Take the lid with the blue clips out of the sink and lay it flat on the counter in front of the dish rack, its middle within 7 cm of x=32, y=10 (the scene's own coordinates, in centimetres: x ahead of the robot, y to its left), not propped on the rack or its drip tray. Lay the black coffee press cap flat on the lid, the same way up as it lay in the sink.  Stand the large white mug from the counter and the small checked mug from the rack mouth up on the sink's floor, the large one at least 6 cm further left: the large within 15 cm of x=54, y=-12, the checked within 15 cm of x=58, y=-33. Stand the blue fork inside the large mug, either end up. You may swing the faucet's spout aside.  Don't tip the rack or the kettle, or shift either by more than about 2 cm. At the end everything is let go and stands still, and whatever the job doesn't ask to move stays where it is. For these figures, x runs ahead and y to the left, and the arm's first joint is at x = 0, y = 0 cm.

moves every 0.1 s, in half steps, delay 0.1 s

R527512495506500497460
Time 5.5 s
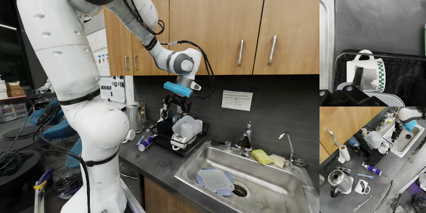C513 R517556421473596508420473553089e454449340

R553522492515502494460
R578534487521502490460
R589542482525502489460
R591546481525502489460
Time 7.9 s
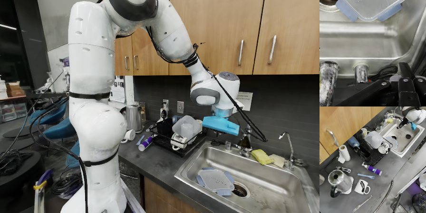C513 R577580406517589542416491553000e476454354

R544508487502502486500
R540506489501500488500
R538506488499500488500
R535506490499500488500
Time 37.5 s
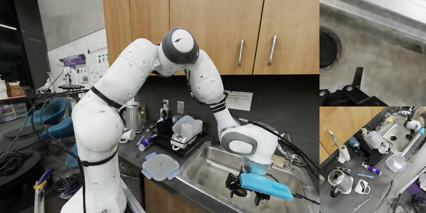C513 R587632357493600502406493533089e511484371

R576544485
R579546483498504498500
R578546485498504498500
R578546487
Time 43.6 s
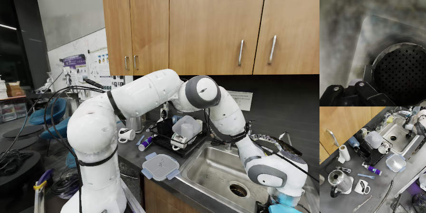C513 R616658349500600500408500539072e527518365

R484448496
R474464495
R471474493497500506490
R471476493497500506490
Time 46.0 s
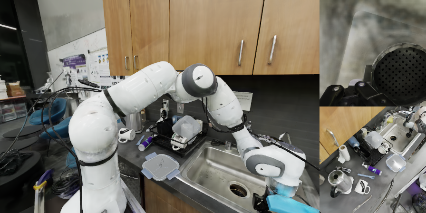C513 R611650352498600500407498537072e524508368

R408440550506478501490
R404438545506478499490
R402438543506478499490
R424452529504482496490
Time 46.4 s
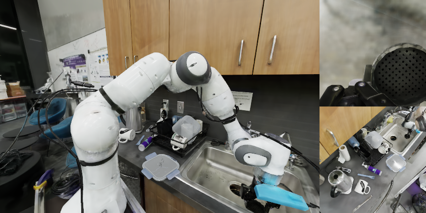C513 R599643360495600503404494528072e519498370

R424452529504482496490
R422450531504480496490
R415446536504478496490
R432454528505482495490
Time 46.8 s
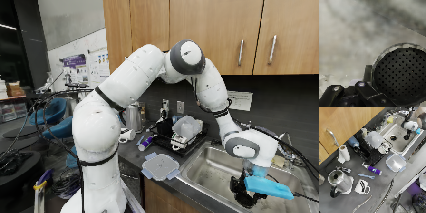C513 R590638365493600504402492521072e514489371

R430452530505482495490
R426450532505480495490
R417446535504478496490
R434454527505482495490
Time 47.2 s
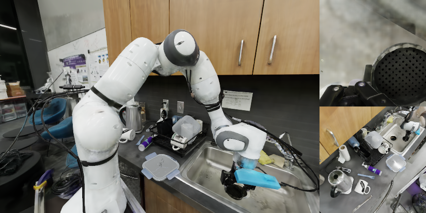C513 R581633371491600505401491514072e508482371

R432452528505482495490
R430450530507480495490
R422446533507478495490
R439454525505482495490
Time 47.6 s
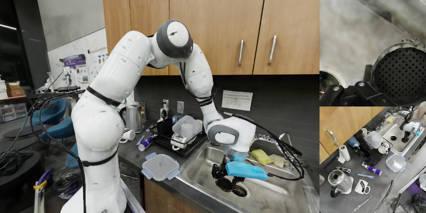C513 R572628376490599506401489507072e503475371

R434452527505482495490
R430452530505480495490
R419448535505478495490
R437458525505484493490
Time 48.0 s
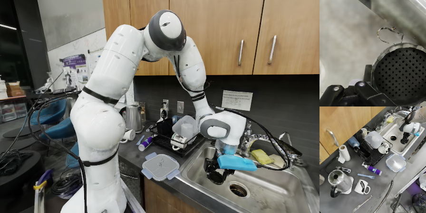C513 R564623380488599507401488500072e497470370

R432458526505482493490
R428458526505480491490
R418458531505478491490
R437464525505482491490
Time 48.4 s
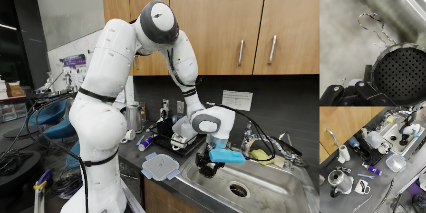C513 R553618386487599507401488490072e490464368

R430466526505482491490
R426468526503480490490
R416468528503476490490
R435472523503482490490
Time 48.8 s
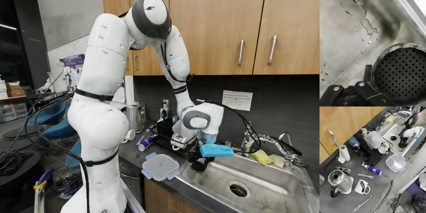C513 R543616391487599506403488480072e484460366

R431474524503482488490
R425476523503480488490
R414478526501478488490
R433480520503484488490
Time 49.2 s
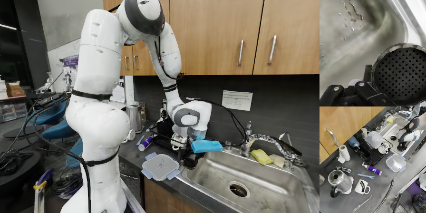C513 R534614394488599505405489471072e479458364

R431482522503482488490
R427484522504480486490
R415486524502476486490
R433486518504482486490
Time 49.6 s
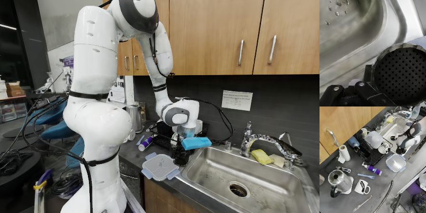C513 R524614398490599502408491461072e474455363

R429486522504482486490
R427488522504480486490
R416488526504476486490
R435488521505482489490
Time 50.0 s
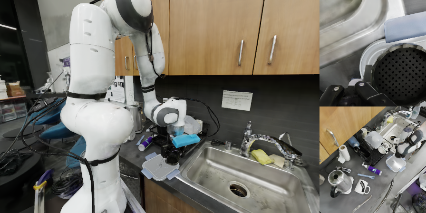C513 R512614401494600499414494450072e470454362

R437494521505484491490
R444500518505484491490
R446504518505484491490
R456504515505488491490
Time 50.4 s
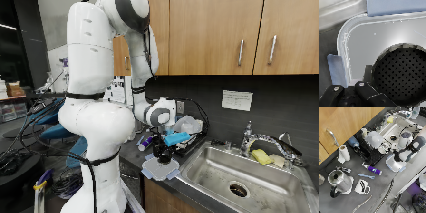C513 R504615404496600497418495443072e468454362

R471512511507492493490
R485518508507496495490
R493524505507498495490
R500526502505498495490
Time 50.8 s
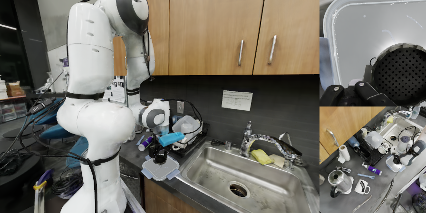C513 R498617406498600498420497440072e467454365

R506526499505498495490
R508522499504498496490
R510520501506498497490
R512520503506498497490
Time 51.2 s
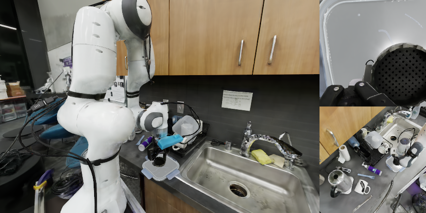C513 R497621405498600498420497441072e469456369

R513516506506498497490
R513512506504496496490
R515506506504496496490
R515502508505496495490
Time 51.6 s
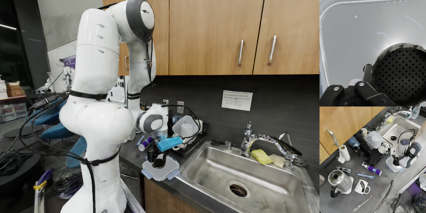C513 R497623405498600498419497441072e470457371

R513500508505496495490
R513500506505496495517
R510500503504498496517
R506502501502498498517
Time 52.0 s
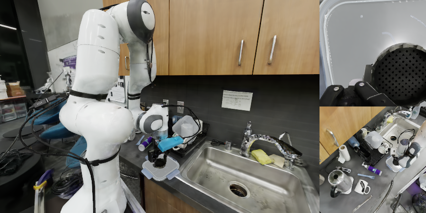C513 R498623406499600499420499440075e471457371

R502500500502498498511
hold
hold
R496500500
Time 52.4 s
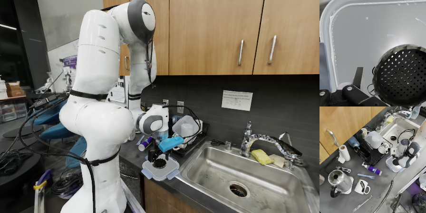C513 R499623406500600500420500439089e471458372

R496500498
hold
R498500496
R500500496
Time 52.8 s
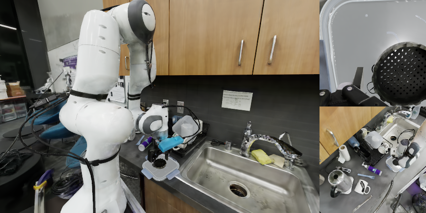C513 R499623406500600500421500439089e471458372

R500500496
hold
hold
hold
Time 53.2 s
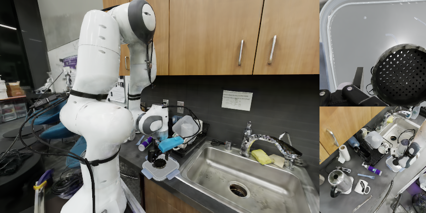C513 R499623406500600500420500440089e471458372

hold
R500472500
R500444500
R486414520500506500460
R465392540502514502460
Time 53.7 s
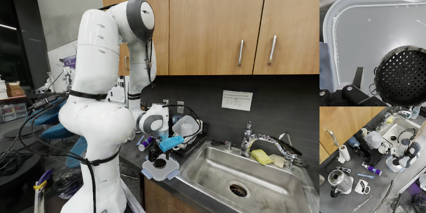C513 R501620406502600500421501439086e468456368

R447396558504520504461
R438408565504524504470
R438424563502526502480
R455448543500520502489
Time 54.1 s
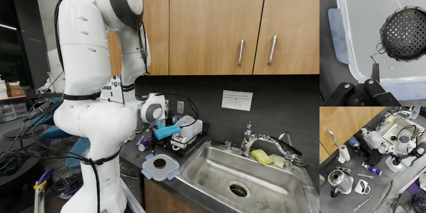C513 R495609415501600503416503445053e462451358

R458454547498520500500
R461454554498522500500
R456448567498524500500
R466456552496518500500
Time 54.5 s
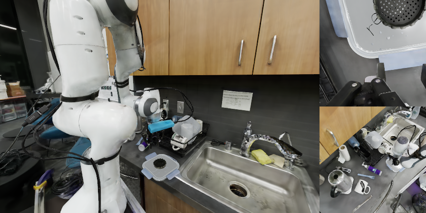C513 R489603423502600506412504453046e459450354

R463456554494518497500
R463454558493522493500
R458450568493524491500
R466458552493520491500
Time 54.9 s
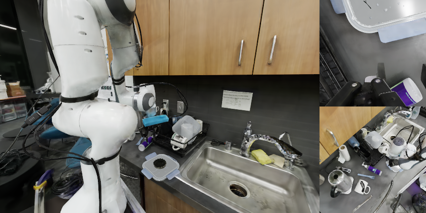C513 R483598432504600506408506461046e457450353

R465460554491520489500
R467460557488522484500
R462456568486524480500
R471466555488520484500
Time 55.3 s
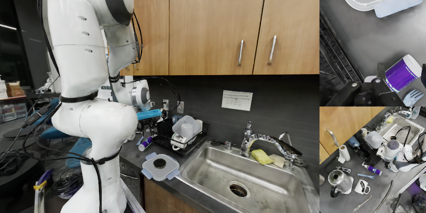C513 R477592442510599503405510469046e455450354

R473472561486520480500
R474476563483522476500
R472474569481524474500
R464472580479526471500
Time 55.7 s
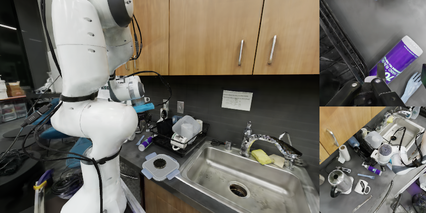C513 R472588449517599499404516475046e454451358

R464472586480526467500
R470476583480526467500
R466482585482526466500
R464486586484528464500
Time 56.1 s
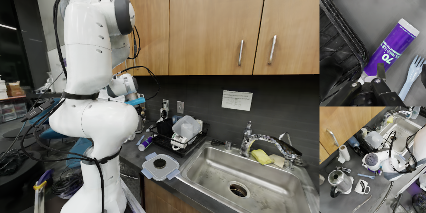C513 R464583460529595487405527483046e452454369

R464488584486526464500
R456496583488528464500
R452502583490528465500
R448506582492530463500
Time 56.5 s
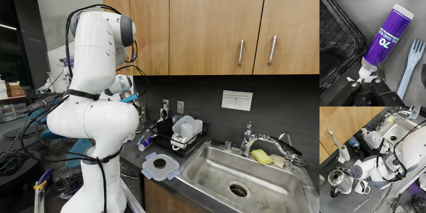C513 R457582469537591480407536490046e450460381

R444514580497530461500
R441520576500528462500
R439524573502528462500
R461516556502522468500
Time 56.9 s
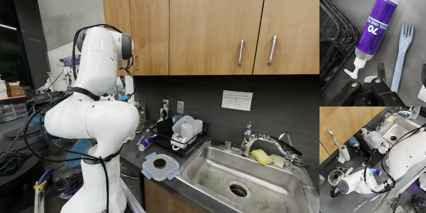C513 R444585479546585473412548501046e444471395

R462520552504522468500
R460522552506522468500
R451526555508524467500
R465520544507518471500
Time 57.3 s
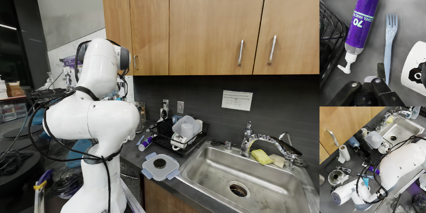C513 R437589485550582470416554508046e439480403

R459524543508518469500
R461522542510520467500
R459520543510520467500
R461520542510518469500
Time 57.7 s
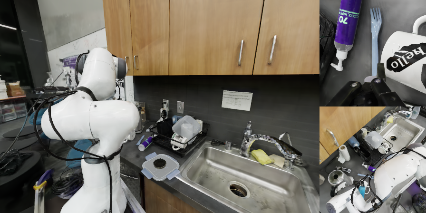C513 R429594489553579469421559515046e432490409

R476510531507514473500
R483508528507512475500
R487502525507512477500
R489500523507512477500
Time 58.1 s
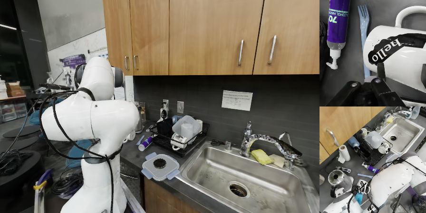C513 R423598494556576468426564520046e427502413

R488498519507510477500
R488498515507510477500
R488498513507510479500
R489498511507510479500
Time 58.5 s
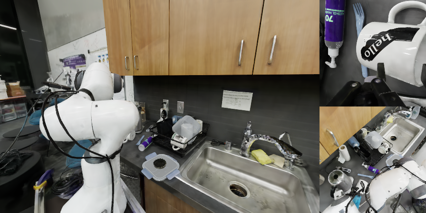C513 R421599496558575467428565523046e424508414

R491496511507508479500
R493496507506508481500
R496492504506506481500
R500490502506506483500
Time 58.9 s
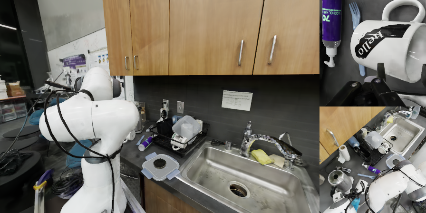C513 R419601497558574467429567524046e422514415

R502486498506506483500
R504484496504506482500
R505484495504506482500
R502488496504504486500
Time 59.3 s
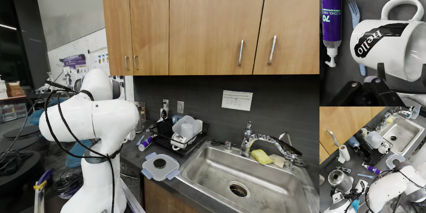C513 R419600497560573467431568526046e421516415

R500494500503502490500
R502498500501500494500
R506500501
R506500501
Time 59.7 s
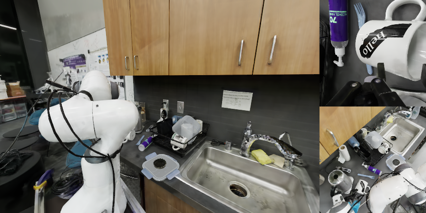C513 R418599497563570467436571528046e419519415

R504500500
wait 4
R510514487
R519528476498496500500
R530540471
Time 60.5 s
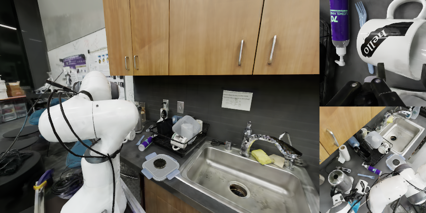C513 R420600497564569467436572527046e420518415

R536544470
R531532473
R527518477
R514504482
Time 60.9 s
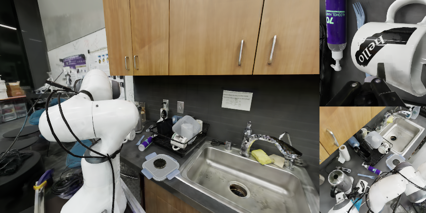C513 R424607494565568466437573525046e421516415

R506498487
R501494490
R499496492
R499498492504498502460
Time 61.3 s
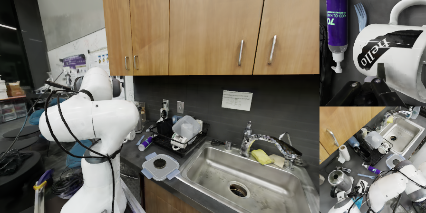C513 R426607493565568466437573525046e422514415

R499498494504498502460
R501500490502500502460
R502506484500500500466
R506512481496500500476
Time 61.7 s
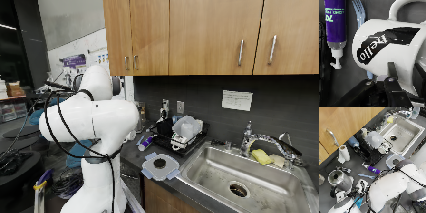C513 R425605495564570469436571527022e422511414

R502518482496500500480
R500522486498500502480
R499522490498502502481
R499524494
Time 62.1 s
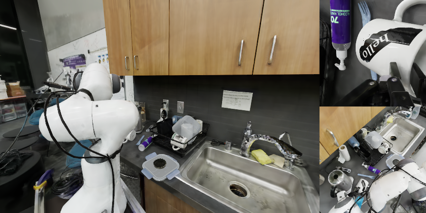C513 R426604493565569469436572526019e423508414

R496524496
R496524498
R496524498
R511506491
R524488487
R536470482
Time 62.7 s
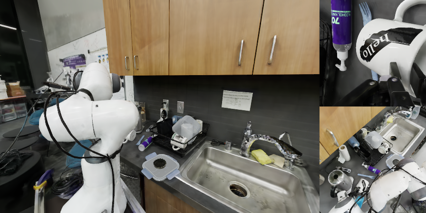C513 R426604492565569468436572526018e423507413

R545456479
R547442479500500502483
R543432481500500502485
R530416487500498500487
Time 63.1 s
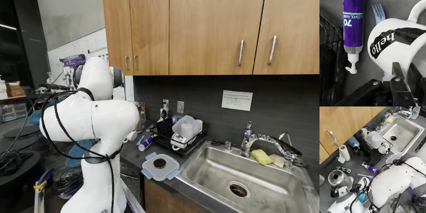C513 R433599490564569467436572527012e426499411

R517400494500498500489
R504420500500496500493
R504438500496496500493
R506456499494496499493
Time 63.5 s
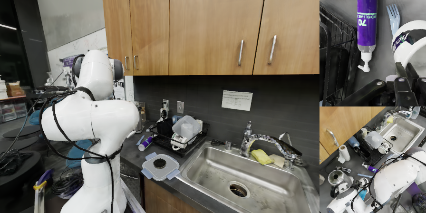C513 R435590489564571469436571529007e429491408

R506468501494498497493
R506472503494498497493
R505470505494498497493
R505470505494498499493
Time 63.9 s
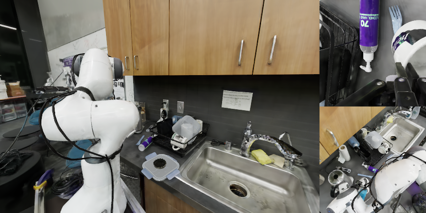C513 R435589488564570469435571528007e429490408

R505474507
R503482506
R501492506
R500500504
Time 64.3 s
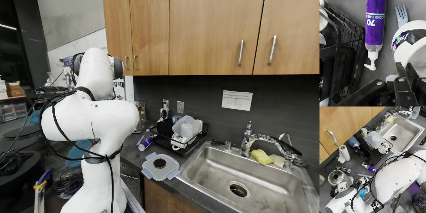C513 R436585488564570468435571526007e429489407

R498504502
R498506502
R496508502
R496508502
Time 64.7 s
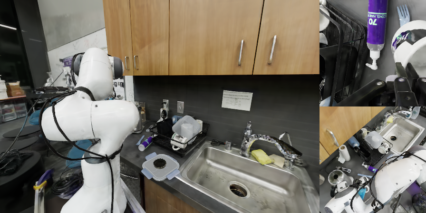C513 R436584488564570468435572526007e429489407

R496508502
R498506502
hold
hold
